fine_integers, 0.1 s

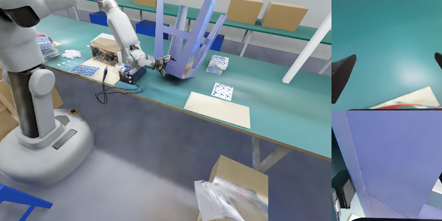R 439 -766 100, 77 -50 -39, 40 -9 91, 89. L 541 455 218, 77 -30 -56, -36 -93 1, 98. Camera -459 -1032 590, 69 22 -69, 37 -92 8
43855,-76575,9995,16968,10864,5472,8929,54056,45505,21817,25855,-4831,13641,9840

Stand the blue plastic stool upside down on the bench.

42592,-76154,6999,17226,11007,5381,9813,54056,45505,21817,25855,-4831,13641,9840
